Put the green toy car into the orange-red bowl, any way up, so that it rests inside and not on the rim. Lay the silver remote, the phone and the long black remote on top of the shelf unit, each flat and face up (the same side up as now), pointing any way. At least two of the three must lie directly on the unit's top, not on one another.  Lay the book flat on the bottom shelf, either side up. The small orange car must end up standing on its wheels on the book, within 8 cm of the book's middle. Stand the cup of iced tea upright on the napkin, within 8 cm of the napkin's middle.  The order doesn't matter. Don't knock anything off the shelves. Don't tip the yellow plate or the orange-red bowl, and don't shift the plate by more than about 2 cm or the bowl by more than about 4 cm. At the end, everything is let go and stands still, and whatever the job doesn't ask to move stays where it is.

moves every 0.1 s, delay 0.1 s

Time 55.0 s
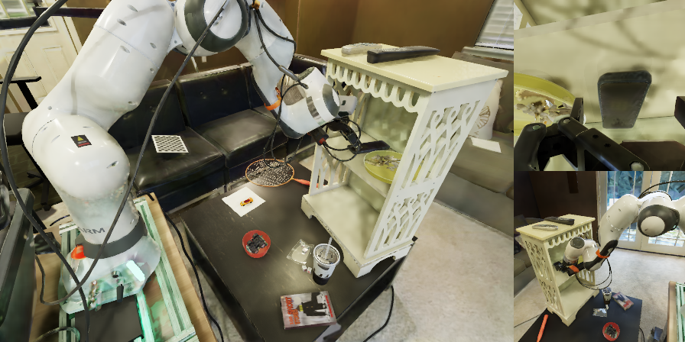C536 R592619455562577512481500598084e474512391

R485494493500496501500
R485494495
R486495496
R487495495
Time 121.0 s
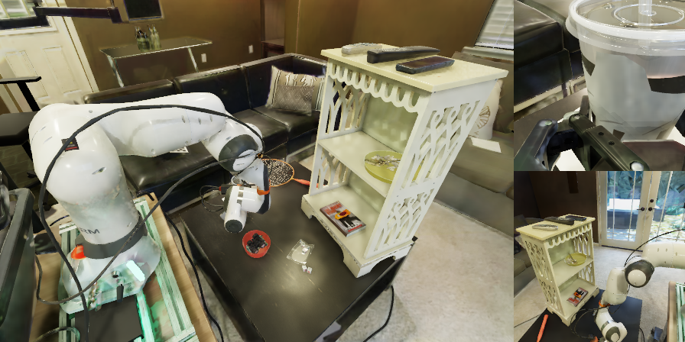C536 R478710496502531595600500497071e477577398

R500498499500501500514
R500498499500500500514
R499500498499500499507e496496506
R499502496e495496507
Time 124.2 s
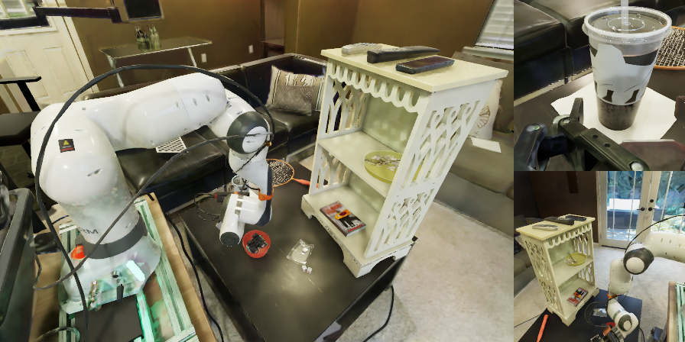C536 R478702475503531595600500497084e484563395

R500502500
R500502500
R500502500
R500502500
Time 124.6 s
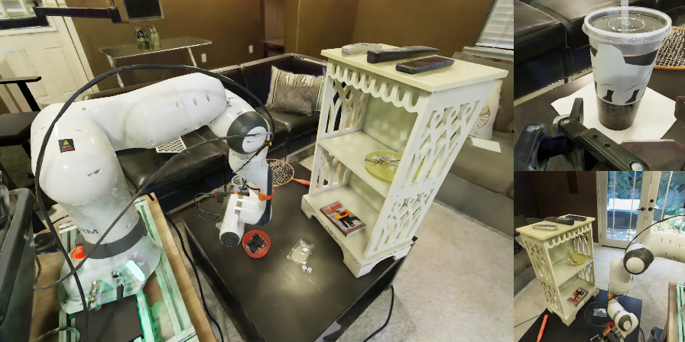C536 R478702475503531595600500497084e484563395

hold
hold
hold
hold
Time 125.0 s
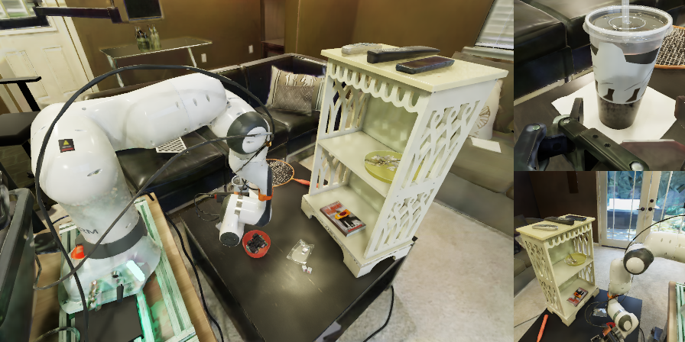C536 R478702475503531595600500497084e484563395

done
